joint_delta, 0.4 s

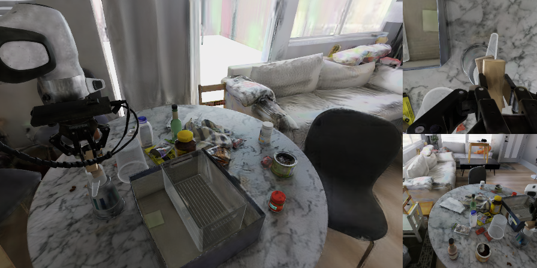R joints 15 -18 -18 -149 -17 127 -52, 393 -47 210, -9 -15 -99, -87 50 0, 25. Camera 222 -515 583, 68 46 -57, 57 -82 1

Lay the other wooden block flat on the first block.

R499498500496506502499476
